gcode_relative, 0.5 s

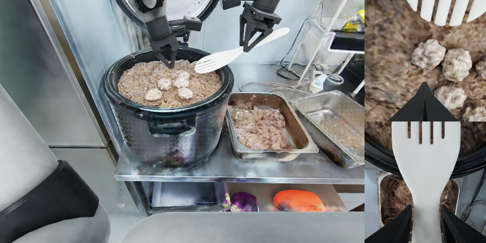R 571 -117 361, 0 22 -97, 100 6 1, 34. L 559 94 306, 7 -24 -97, -97 -24 0, 0. Base. Camera 65 61 571, 70 0 -71, 0 -100 0

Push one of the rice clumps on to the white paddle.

T1 G91 G1 X2.1 Y11.5 Z0.6 A-0.9 B0.2 C1.3 S22.5
T2 G91 G1 X1.6 Y-1.9 Z3.7 A-0.4 B-0.4 C0.0 S0.0
